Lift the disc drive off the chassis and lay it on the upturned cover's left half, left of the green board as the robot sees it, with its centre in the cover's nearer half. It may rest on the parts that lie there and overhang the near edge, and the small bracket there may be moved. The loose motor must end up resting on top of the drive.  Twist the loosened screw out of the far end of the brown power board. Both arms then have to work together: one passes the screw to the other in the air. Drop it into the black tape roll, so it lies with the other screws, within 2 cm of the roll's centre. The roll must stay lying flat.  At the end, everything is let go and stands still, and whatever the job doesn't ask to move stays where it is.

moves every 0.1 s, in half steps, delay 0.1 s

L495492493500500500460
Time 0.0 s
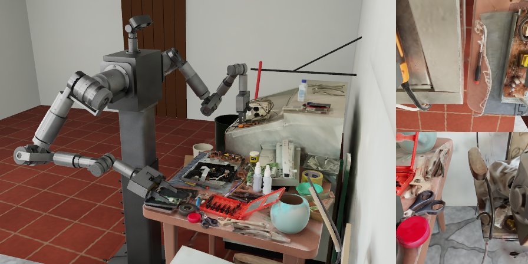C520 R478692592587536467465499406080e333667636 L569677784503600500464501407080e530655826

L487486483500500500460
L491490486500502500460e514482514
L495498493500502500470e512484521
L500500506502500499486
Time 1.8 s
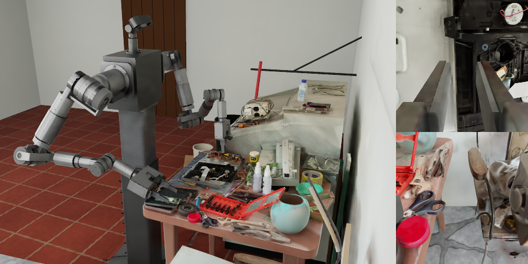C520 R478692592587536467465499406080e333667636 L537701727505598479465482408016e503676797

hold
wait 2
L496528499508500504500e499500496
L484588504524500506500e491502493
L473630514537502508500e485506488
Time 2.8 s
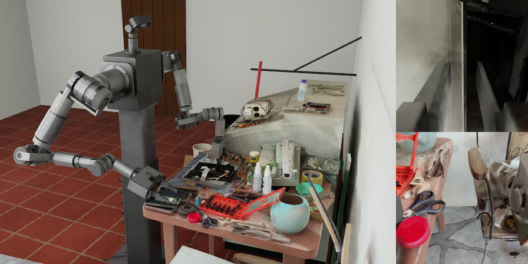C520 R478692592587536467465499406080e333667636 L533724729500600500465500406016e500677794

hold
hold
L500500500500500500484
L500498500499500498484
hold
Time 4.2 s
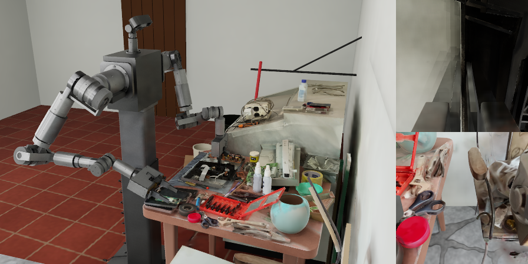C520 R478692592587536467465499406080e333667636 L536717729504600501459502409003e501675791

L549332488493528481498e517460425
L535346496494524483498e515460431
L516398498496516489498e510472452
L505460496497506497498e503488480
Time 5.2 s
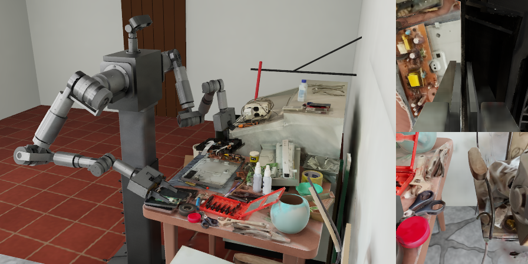C520 R478692592587536467465499406080e333667636 L544686729515599496444505418003e505667778

L525502470504524494498e525484497
L534506458508534493498e535474498
L544510452512542491498e548466497
L555512448514548493498e554456497
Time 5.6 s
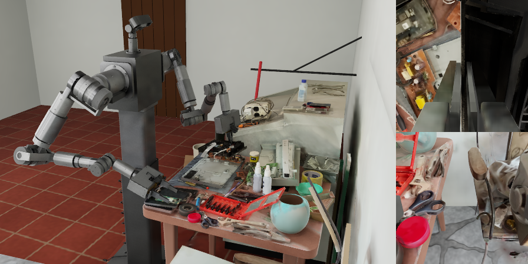C520 R478692592587536467465499406080e333667636 L550688719518598496425512435003e511663777

L565516451516550492498e560448495
L573518456518552491498e563440498
L584520467519552493498e565432497
L596520478519548493498e563426498
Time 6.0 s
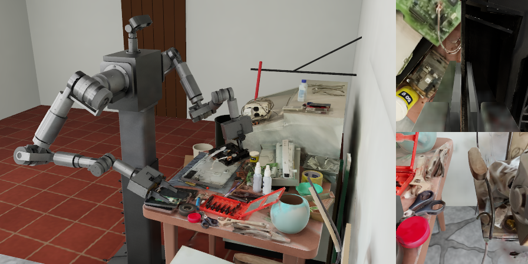C520 R478692592587536467465499406080e333667636 L564693708522598499406521474003e523651777

L606518493519544495498e561420499
L613512507519540495498e558416500
L621502522517534494498e553416504
L626492535515530494498e547416506
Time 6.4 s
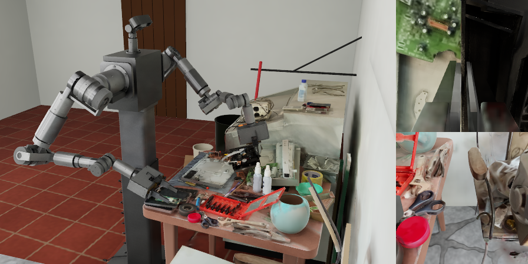C520 R478692592587536467465499406080e333667636 L586697708525597504404525509003e535635777

L629482544512524493498e541420506
L623474551510518492498e533424509
L614466554507514491498e529432511
L601462555505510492498e523440511
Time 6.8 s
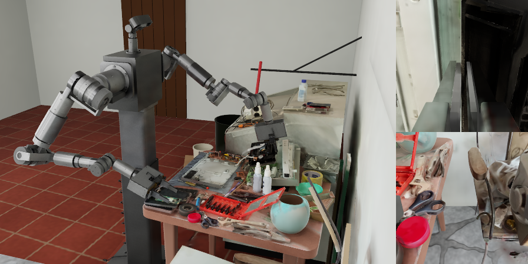C520 R478692592587536467465499406080e333667636 L611693717531595506408528527003e542619778

L586464547504508492498e515450507
L561470539504506494498e510464505
L537482525e505478502
L514492510e503490501
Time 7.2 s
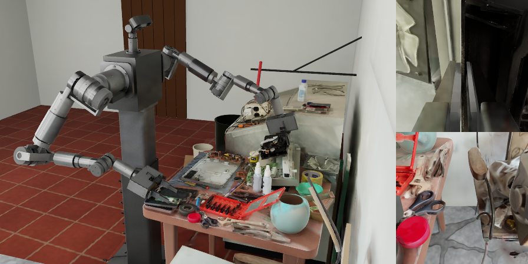C520 R478692592587536467465499406080e333667636 L625687725535594507410531532003e545611779

L503496503
hold
hold
hold
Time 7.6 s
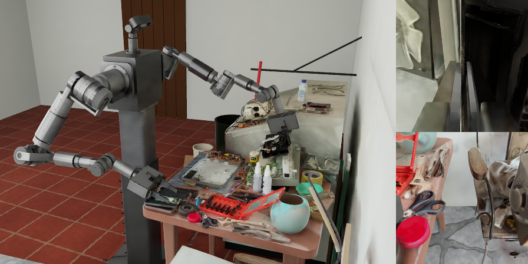C520 R478692592587536467465499406080e333667636 L625687725535593506411531532003e545612779

hold
L504518505e499508503
L508550516e498522505
L507556519e496526508
L502532512e498516505
L498508505
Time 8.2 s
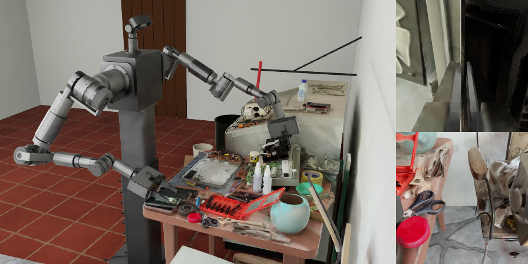C520 R478692592587536467465499406080e333667636 L627695728535594507410531532003e545614779

hold
hold
hold
hold
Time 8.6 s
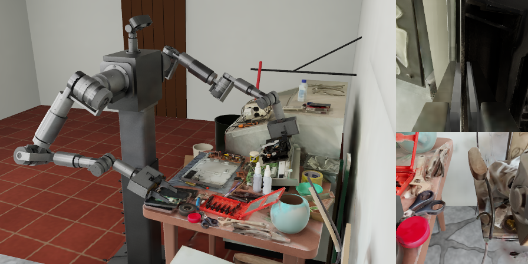C520 R478692592587536467465499406080e333667636 L626695728535594506411531532003e545614780

L499500498500500500514
L499498498500500500514
L497490499500500500505
L494484500e496522508
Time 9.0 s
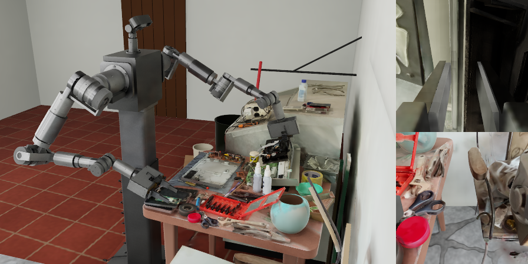C520 R478692592587536467465499406080e333667636 L626694727535594507411531532016e545615780

L493480498e495528508
L489482493
L489476493
L490472495
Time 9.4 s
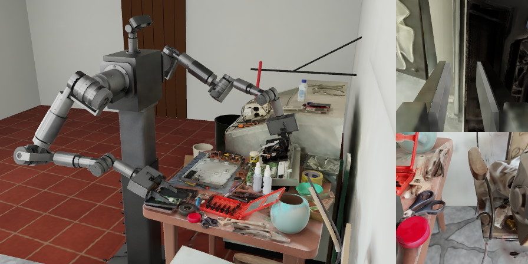C520 R478692592587536467465499406080e333667636 L624689727535593507411531533016e544617781

L491474499e498514505
L492476496500500500528e496516501
L486480492498500501528
L486476492498500501510
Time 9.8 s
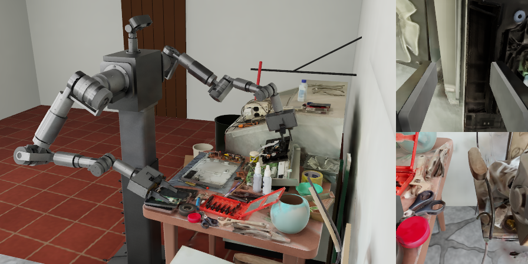C520 R478692592587536467465499406080e333667636 L622683726535593506411531533044e544618782

L489474493
L492474495
L491476493
L494486496
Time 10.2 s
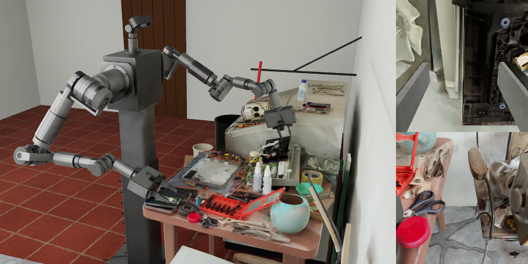C520 R478692592587536467465499406080e333667636 L620678726535594507411531532044e545618783

L499496498
Le497508497
Le497510497
L497502497
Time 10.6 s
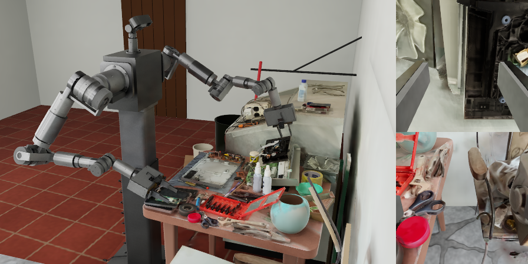C520 R478692592587536467465499406080e333667636 L620677726535593506410531532044e544618782

hold
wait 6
L487510494e496510501
L451538471499504504500e488534496
L401574445499508509500e472564489
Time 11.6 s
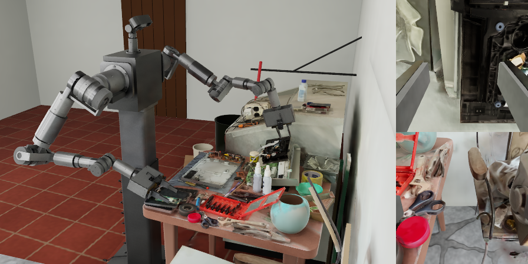C520 R478692592587536467465499406080e333667636 L613683722533594506410530533044e541626781

L349600425497512514500e457592486
L302614413494514519500e439610486
L265614416493514522500e424616485
L238602424489514528500e409620489
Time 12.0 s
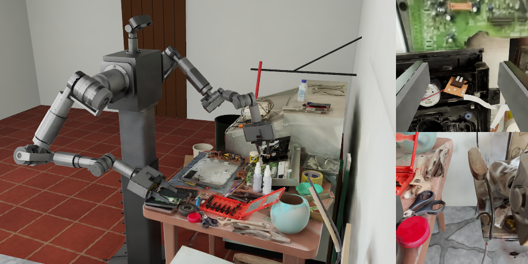C520 R478692592587536467465499406080e333667636 L570704705520598499410519539044e529645779

L227580436488512530500e398616490
L232552449485510529500e394602494
L255526464483508530500e397588499
L297506481486504526500e409568501
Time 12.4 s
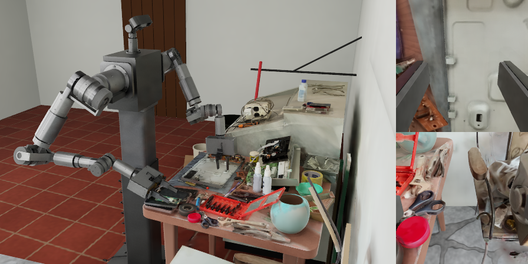C520 R478692592587536467465499406080e333667636 L523712696502599489410507543044e513662778

L347498490490502521500e428548501
L409496495494502513500e456528501
L465498498498500505500e482512502
L492500501
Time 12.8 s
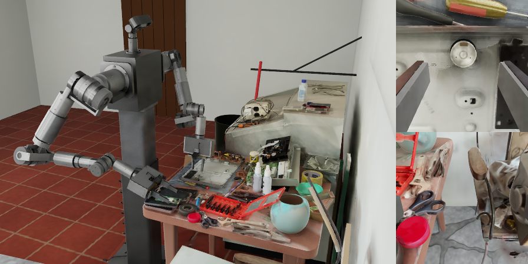C520 R478692592587536467465499406080e333667636 L502712694493598484410500543044e501670778

hold
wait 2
L501524496e496506508
L501572491e489514517
L498580494e488516519
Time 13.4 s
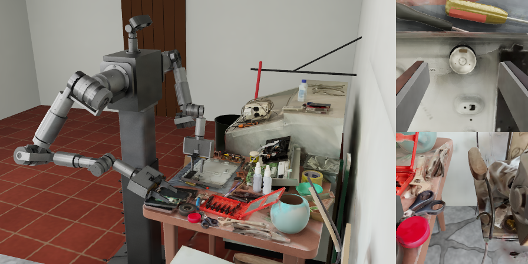C520 R478692592587536467465499406080e333667636 L502717692493598483410501543044e500671778

L497542503e493508511
L499512503
hold
hold
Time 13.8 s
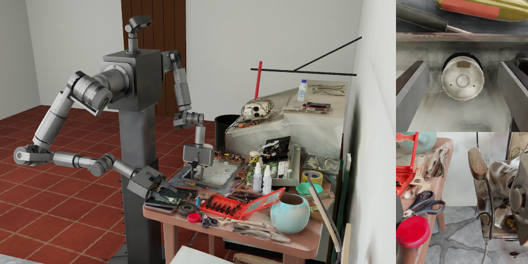C520 R478692592587536467465499406080e333667636 L502723693492598484410500543044e499672780

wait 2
L500500500500500500495
L500498500500500500495
L500500500500500500489
L501500502500500500489
L500500500500500500489
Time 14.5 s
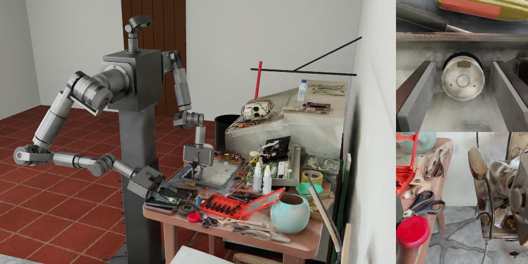C520 R478692592587536467465499406080e333667636 L502723693492598484410500543029e499672780

L500500500500500500489
L500500500500500500489
L500500500500500500489
L500500500500500500489
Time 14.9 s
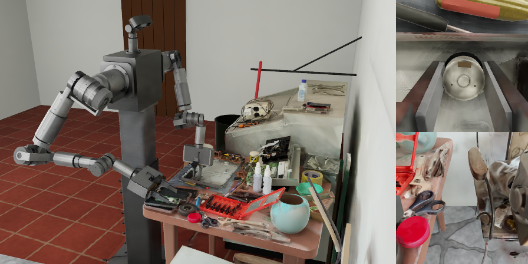C520 R478692592587536467465499406080e333667636 L502723693492598484410500543023e499672780

L500500500500500500495
L500500500500500500495
L500500500500500500495
L500500500500500500505
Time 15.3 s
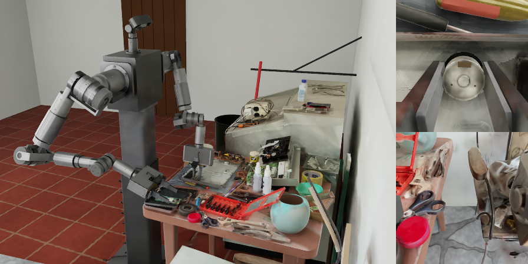C520 R478692592587536467465499406080e333667636 L502723693492598484410500543023e500672779

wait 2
L507468502e511492496
L521398505e537470480
L531350510e553452470
L529374509e544458475
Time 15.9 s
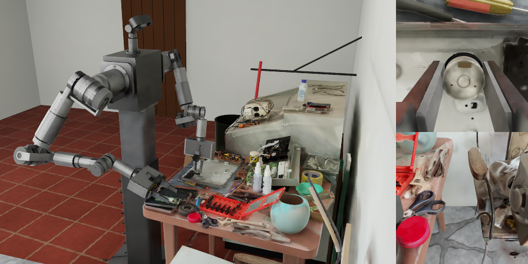C520 R478692592587536467465499406080e333667636 L505706695492599486410499543023e504668777

L515442501e522480490
L506486498
hold
hold
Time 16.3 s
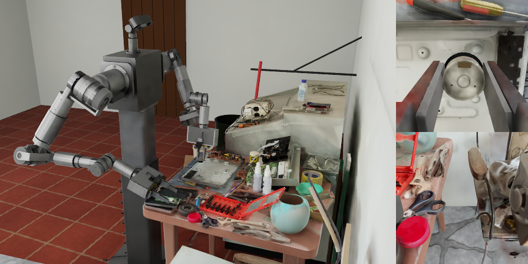C520 R478692592587536467465499406080e333667636 L507698696493598484410500543023e511663777

hold
L538508510501498496500e516498515
L635524538501494485500e556488554
L754526584502488470500e598468600
L839500634504482458500e621444632
L714490596505486473500e573460584
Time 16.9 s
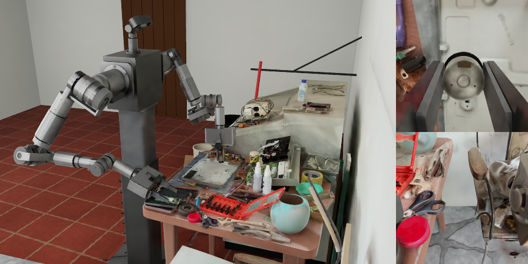C520 R478692592587536467465499406080e333667636 L552702710512598484409518538023e523658790

L710464615504486471500e565452585
L751434638504488464500e572436604
L700436627504486471500e554444584
L583468559502494487500e522474537
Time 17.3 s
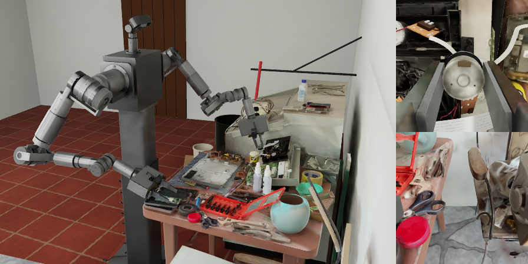C520 R478692592587536467465499406080e333667636 L595691734534593488412536531023e536649807

L517494517
hold
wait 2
L506514500e497502499
L513544502501502502500e494510502
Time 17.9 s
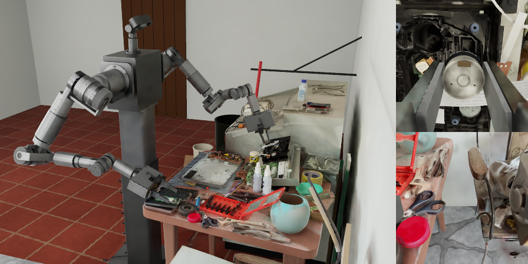C520 R478692592587536467465499406080e333667636 L598691735536593488412537531023e538647811

L513552506e493512505
L507528506e497506503
L501508504
hold
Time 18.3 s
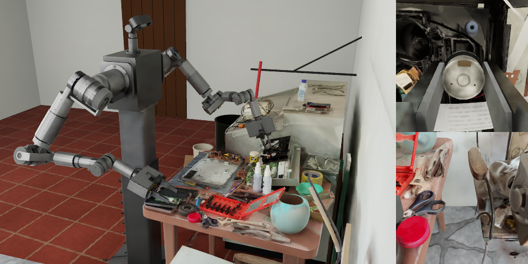C520 R478692592587536467465499406080e333667636 L599698736534593488412536531023e537649812

hold
hold
L500498500502500499515
L500498500502500499515
L497496499500500500505
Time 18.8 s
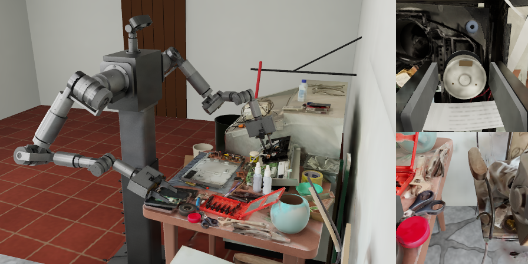C520 R478692592587536467465499406080e333667636 L600698736535593489412536532038e537648812

L496492499
L493482498
L490476497
L490474497
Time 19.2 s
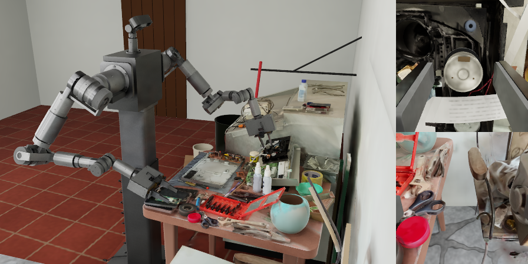C520 R478692592587536467465499406080e333667636 L598695736535593489412536532038e537648811

L490474497
L490474497
L495474498499500498495
L499472496499500498495
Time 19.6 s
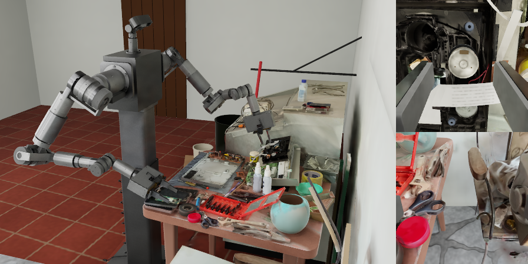C520 R478692592587536467465499406080e333667636 L596690736535593489412537532036e538646811

L499470498500500500489
L500470500500500500489
L502478499500500500489
L502490499500500500489
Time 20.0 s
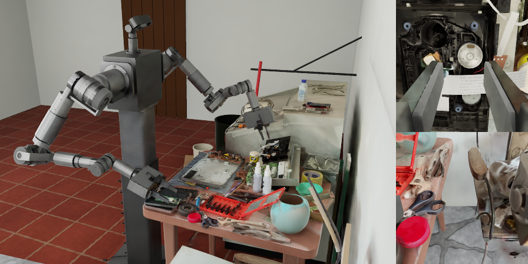C520 R478692592587536467465499406080e333667636 L596684735535593489412536532021e540644811

L500496500500500500491
L499500498500500500495
hold
hold
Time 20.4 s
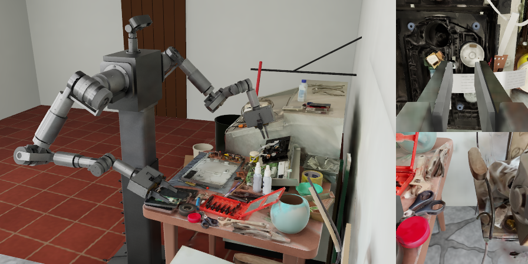C520 R478692592587536467465499406080e333667636 L596684735535593489412536532013e540644811

hold
L460532502511518507500e500502506
L370606518535556526500e499504520
L304654553549580542500e498508529
L336624564541562536500e497508527
L430554536519524517500e500502511
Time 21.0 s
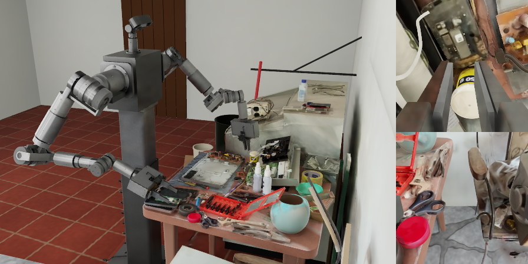C520 R478692592587536467465499406080e333667636 L563709743509599506433501575013e540645814

L488510509503504503500
hold
hold
hold
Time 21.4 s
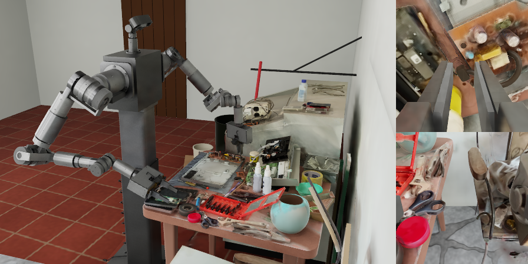C520 R478692592587536467465499406080e333667636 L563710744509599507434501575013e539647815

hold
L499524498e493510498
L494570496e482528498
L489578498e478530499
L491542503e489516500
L496510501
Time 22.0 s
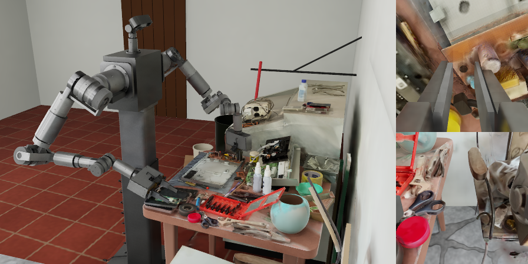C520 R478692592587536467465499406080e333667636 L561721744508599507434500575013e536650815

L498500501
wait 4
L503502501
L503502501
L503502501e476530494
L503504501499500503500e469540492
L497506497
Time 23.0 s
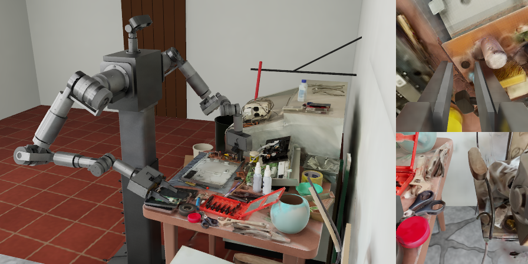C520 R478692592587536467465499406080e333667636 L563721744508599506434500575013e534653814

L497504499
L500504500e475528490
L500504500e467536486
L491508493
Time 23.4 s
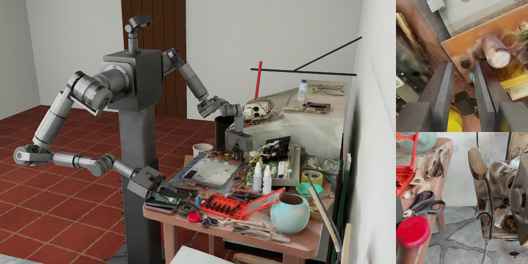C520 R478692592587536467465499406080e333667636 L563722744508599506434500575013e530657813

L495506498
hold
Le488512496
Le490510495
